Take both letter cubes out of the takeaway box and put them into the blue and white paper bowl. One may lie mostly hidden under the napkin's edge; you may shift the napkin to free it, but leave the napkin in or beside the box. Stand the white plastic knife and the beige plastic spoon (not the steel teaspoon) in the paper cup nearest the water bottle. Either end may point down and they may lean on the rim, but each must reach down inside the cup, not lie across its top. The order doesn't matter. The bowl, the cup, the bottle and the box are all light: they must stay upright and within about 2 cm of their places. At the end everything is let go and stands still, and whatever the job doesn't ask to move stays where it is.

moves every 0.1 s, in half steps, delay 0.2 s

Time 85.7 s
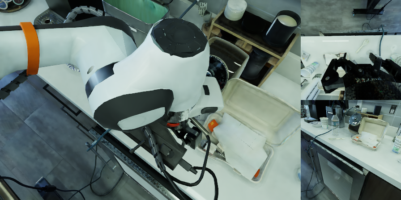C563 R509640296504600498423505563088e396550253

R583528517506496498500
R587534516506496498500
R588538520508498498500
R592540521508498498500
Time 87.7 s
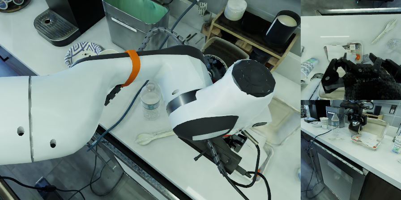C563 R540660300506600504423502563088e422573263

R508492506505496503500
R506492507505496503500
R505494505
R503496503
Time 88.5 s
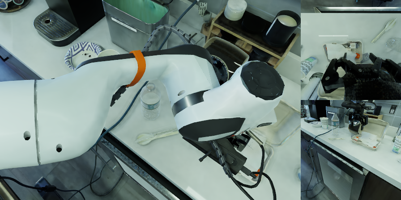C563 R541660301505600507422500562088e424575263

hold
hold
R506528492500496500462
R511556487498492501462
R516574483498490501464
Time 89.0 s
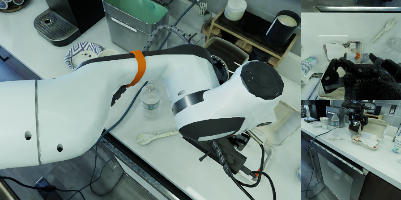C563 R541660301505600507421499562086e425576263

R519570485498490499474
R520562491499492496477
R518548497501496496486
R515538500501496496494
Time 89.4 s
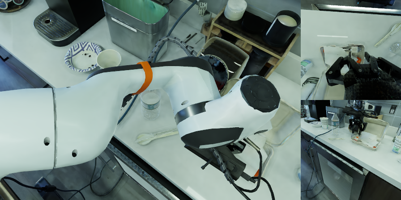C563 R542669298502600505419499558053e427579263

R513530501
R513522501
R511518501
R511518501
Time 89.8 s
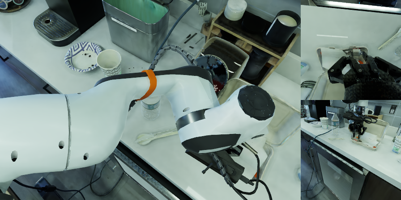C563 R542676298502600505417499556043e429582263

R509520504
R507522502
R507522502
R506516500
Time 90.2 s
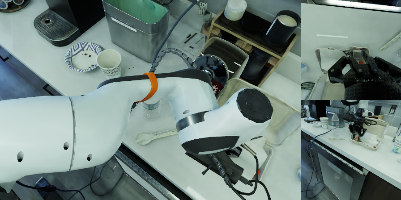C563 R543678298502600505417499556043e429583263

R506510500
R504504501
R504502501
R505502503
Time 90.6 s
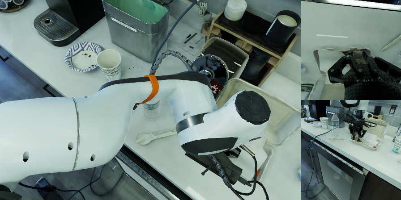C563 R543680298502600505417499556043e430584263

R504502501
hold
hold
R496502499
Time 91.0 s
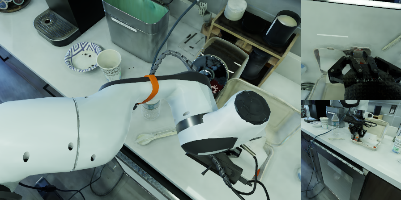C563 R544680298503600505417500556043e430584263

R496500499
R496496499
R496494499
R496494499
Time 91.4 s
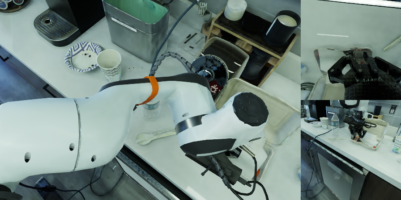C563 R544681298504600506417500556043e430584263

R496494499
R496494499
R496496499
R496498501
R498498501
hold
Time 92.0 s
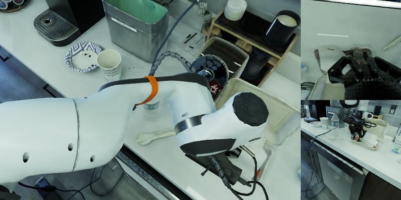C563 R544681298504600506417500556043e430583263

hold
hold
R500502500500500500460
R500502500500500500460
R500502500500500500460
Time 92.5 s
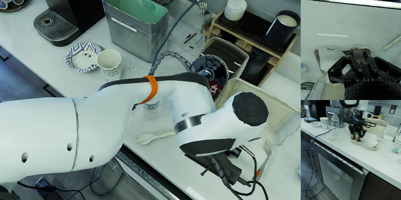C563 R544680298504600506417500556041e429583263

R500500500500500500468
R500500500500500500469
R500500500500500500469
R500500500500500500469
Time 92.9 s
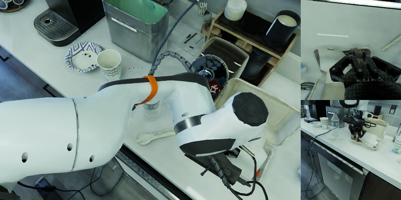C563 R543680298504600506417500556031e429583263

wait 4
R487456499
R475410498
R436386500
R399378500
R376406500
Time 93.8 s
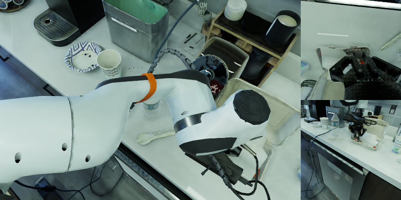C563 R543673298505600507417500556031e426578262

R368436495495504503490
R374460492492506502490
R408480487492508500490
R416482487493508498490
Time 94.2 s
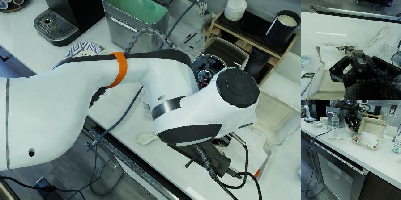C563 R529660301503600509416498555031e416565260

R418478487493508498490
R412472488493508498490
R429474490495506497490
R427470497495506495490
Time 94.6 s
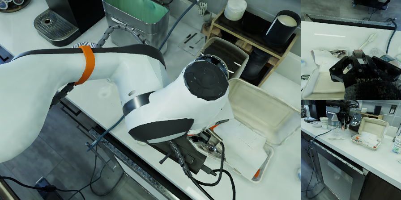C563 R516658302502600508417497555031e407557257

R425470499495508495490
R416470504495508495490
R434474501495508495490
R434474507497508495490
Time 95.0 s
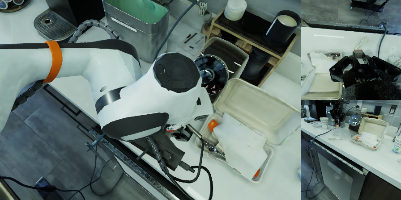C563 R504655303502600508417497555031e398551254

R431474512497508495490
R422474518497508495490
R440476514497508495490
R439476520497508495490
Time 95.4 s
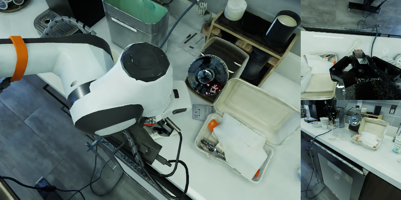C563 R493652305502600508417497556031e390547250

R439478526497508495490
R432478532497508495490
R449482528496508493490
R449482532496508493490
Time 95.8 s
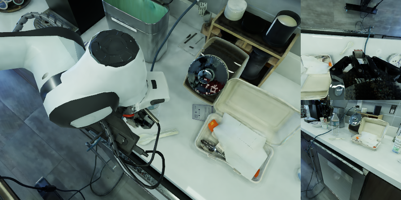C563 R481650310501600508418497557031e384544246

R448482537496508493490
R442482546498508494490
R458484536498508494490
R457486540498508494490
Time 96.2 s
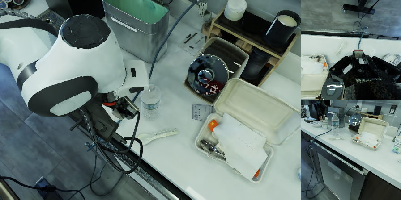C563 R470648317502600507418497557031e378543244

R456486545498508494490
R450488554497508495490
R462488545497508495490
R463488549497508495490
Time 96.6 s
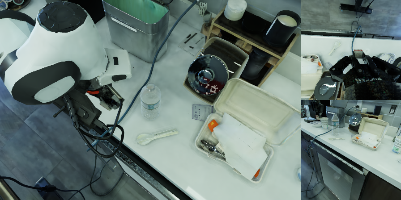C563 R460647324502600507418497557031e375542243

R462488551498508494490
R454488560498508494490
R465488548498508494490
R466492552498508492490
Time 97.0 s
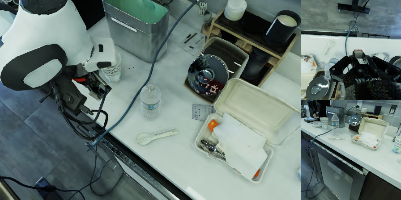C563 R453647331502600507418497558031e374542244

R468494558498508492490
R462498568498508494490
R474498559498508494490
R480504567498508494490
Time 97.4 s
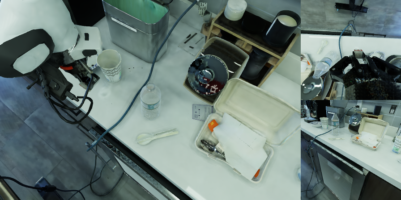C563 R445647339503600507419498558031e373542245

R485510576498508494490
R482516589497508497490
R492514579497508497490
R496516586497508497490
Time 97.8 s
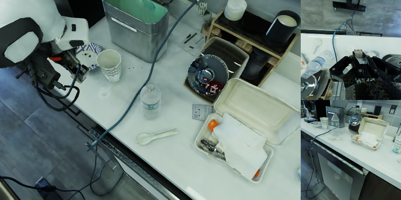C563 R437648346503600508419498558031e372542247

R500520593499508496490
R496524604499508496490
R501520589499508496490
R504524592497508497490
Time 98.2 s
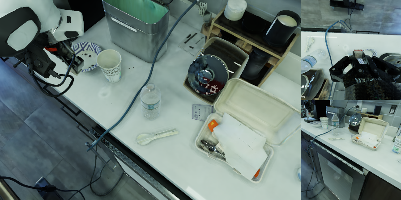C563 R432650356503600508419498559031e375544252

R507528597497508497490
R507530604499508496490
R509526591499508496490
R512526584499508496490
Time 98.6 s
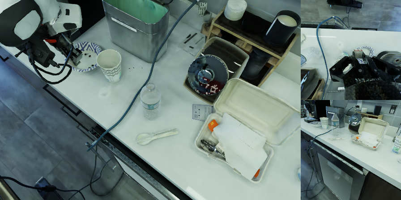C563 R428654366503600507419498559031e378546259

R514524577498508494490
R517520572498508494490
R515518566499508496490
R516516560499508496490
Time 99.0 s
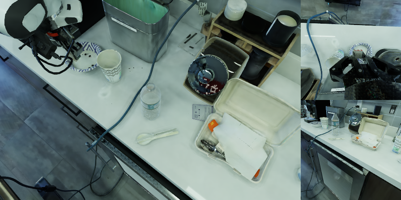C563 R426657375503600507420498560030e381549266

R519512547499508496490
R519510542497508495490
R519508541497506495490
R517510541497506495490
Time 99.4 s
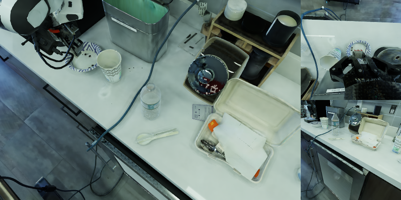C563 R426659380503600508420498560030e383552270

R515510540497506497490
R515512540497508497490
R515510535497508497490
R518506528497508497490
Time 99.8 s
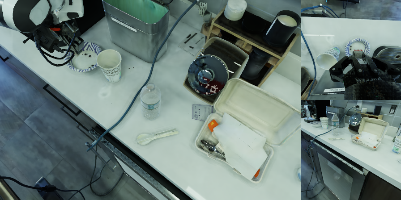C563 R425660383503600508420498560030e383553272

R519504524497508495490
R518502520497508495490
R518502520497506495490
R517502518497506497490
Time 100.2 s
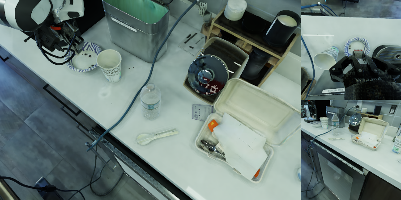C563 R425661384503600508420498560030e384554274

R517502516497506497490
R514500513
R510498508
R505496503
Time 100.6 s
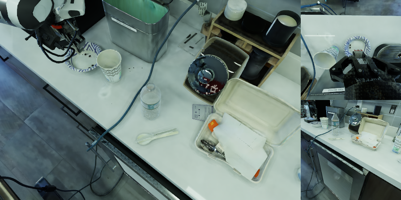C563 R426662386505600507421499562030e385555275

R502496499
R501498496
R499498496
R499500496
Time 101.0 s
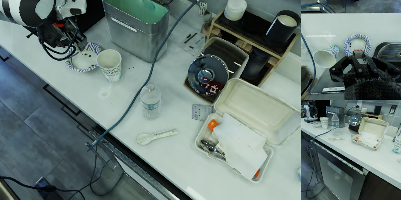C563 R428662387506600507422500563030e385556277

R499500496
R499500496
R499500496
R497500497
R497500497
R497500497
R499500496
R499500496
R499500496
R499498496
R499498496
R499498496
R499498498
R499496498
R499496498
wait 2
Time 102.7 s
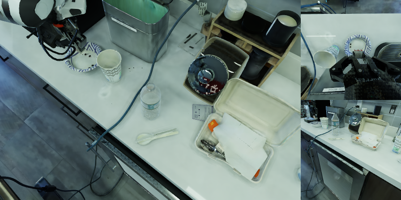C563 R427662387506600506422500563030e385556276

hold
hold
hold
hold
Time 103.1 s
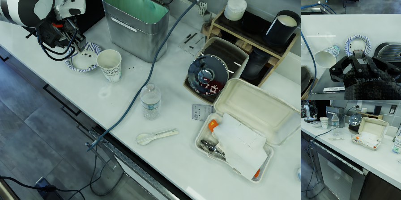C563 R427661386506600506422501563030e385555276

R508514506501514502490
R513528511501530502490
R517542516499544502490
R517554525499550502490
R514560531499552502490
R515562535501554502490
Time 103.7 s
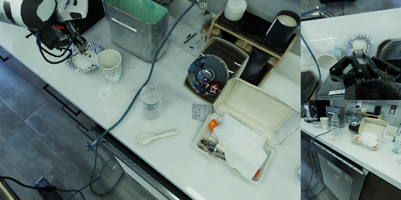C563 R429663385506600505431500573030e385556277

R515560535500540500490
R513556534500526500490
R510550530500514500490
R510542528502508499490
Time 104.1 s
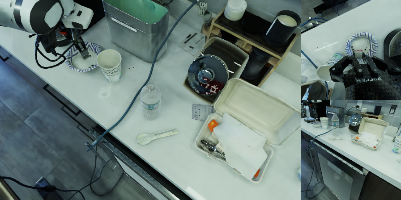C563 R430671386506600503449501586030e386559281

R509532527502506499490
R507528525
R506526523
R504528522
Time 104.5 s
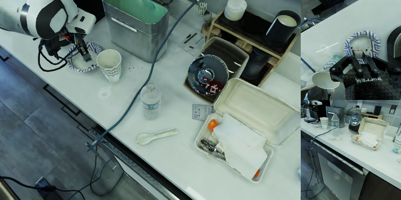C563 R431676387506600503452500588030e387561283

R504530522
R504530522
R503526520
R505520519
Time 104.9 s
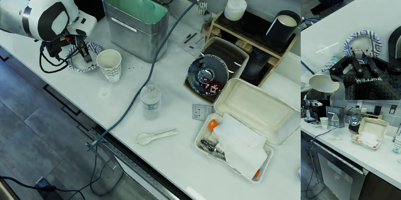C563 R431678387505600503453500588030e388562284

R505514519
R505512519
R505512519
R503512520
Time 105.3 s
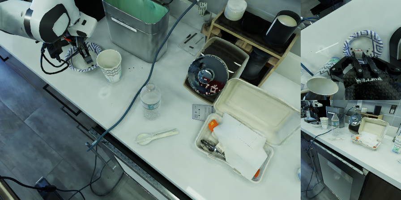C563 R431680387505600503453500588030e388563285

R505512517
R504510514
R504506509
R503502505
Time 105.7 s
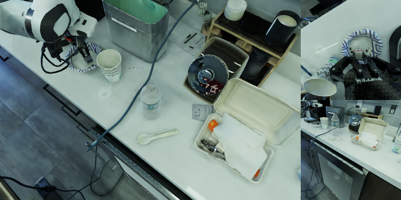C563 R431681389506600503454500589030e388564286

hold
R499496498
R499496496
R498496494
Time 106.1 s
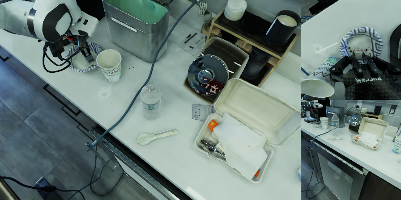C563 R432681390506600503454500589030e389565287

R498498494
R498498494
R498498494
R498498494
R498498494
R498498494
R498498494
R498498494
R497498495
R497498495
R497498495
R497498495498500501514
R497498495498500501512
R499498496500500500512
R498498499500500500507
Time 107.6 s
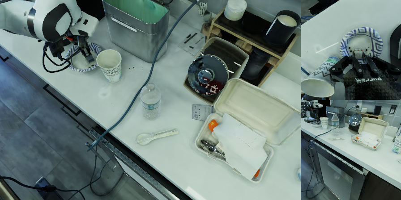C563 R432681390506600503454500589033e389565287

hold
hold
hold
hold
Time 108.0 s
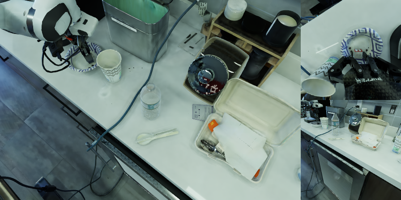C563 R431681389506600503454500589043e388564286

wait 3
R499452498
R498402494
R500368469
R500350446
R502382423501498502500
R506422403
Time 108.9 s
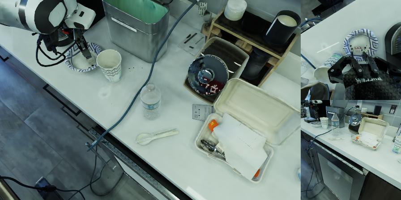C563 R432669388507600502454501589043e386560282

R507456395501494504500
R504482414501492504500
R505486418502492506500
R508486419503492505500
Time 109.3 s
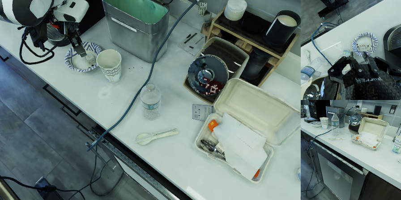C563 R433655376508600501455502589043e382552270

R515482415505492505500
R513482432507494504500
R521484432509494504500
R528486433509492504500
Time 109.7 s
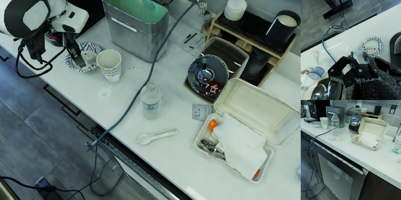C563 R435654363508600499454504589043e379547262

R536488426509492502500
R532490442507492502500
R539490442507492502500
R545492445509492502500
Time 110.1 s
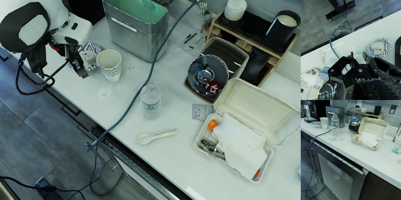C563 R440652350508600500453504588043e377544254

R555494440509492502500
R545494453509492502500
R550496454509492502500
R554496455509492502500
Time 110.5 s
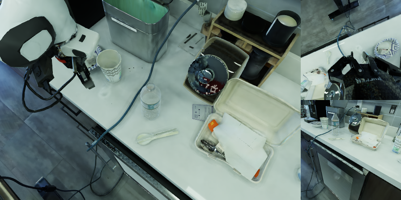C563 R447651339508600500452504587043e376543249

R565498450509492502500
R556498460509492502500
R560498461509492502500
R562500461509492502500
